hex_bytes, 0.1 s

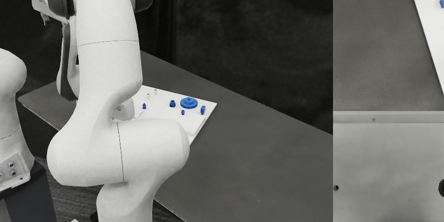R -199 803 1109, 0 100 -1, 91 0 -42, 15. L -357 535 1262, -4 100 -3, 74 1 -68, 78. Camera 840, 0 57 82, 100 0 0

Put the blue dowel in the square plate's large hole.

8077FB7FB80F80780086D800800800800800800000
